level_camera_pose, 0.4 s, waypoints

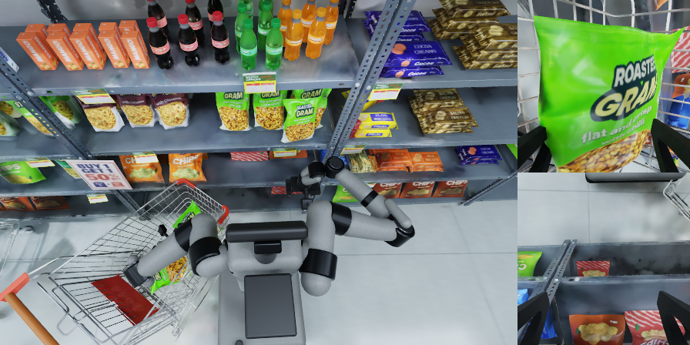R 184 1059 500, -3 100 -1, -100 -3 -4, 89. L -344 1359 443, 34 57 75, 35 -82 46, 78. Camera 1043, 1 87 49, 100 -1 0
R546765375497600499400497496089 L414840361534557575535418546078

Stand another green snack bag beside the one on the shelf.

L411839361532558575537419546078
